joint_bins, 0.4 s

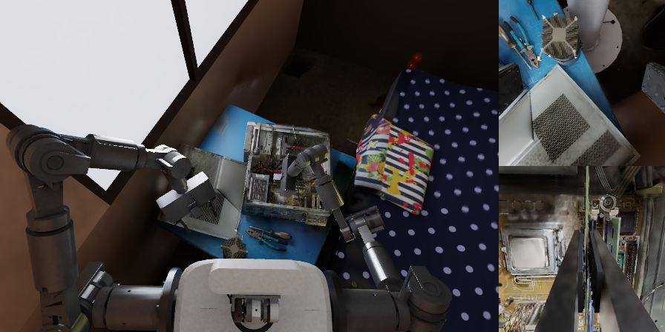R joints 143 -89 -119 -63 32 102 -55, 516 -140 49, 6 16 -98, 99 -11 5, 3. L joints 137 -94 48 106 6 42 102, 265 168 333, -33 -24 -91, -60 80 0, 94. Camera 7 20 1339, 42 -1 -91, 1 -100 2

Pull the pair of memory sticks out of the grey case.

123 138 146 116 148 128 120 0 128 128 128 128 128 128 128 255
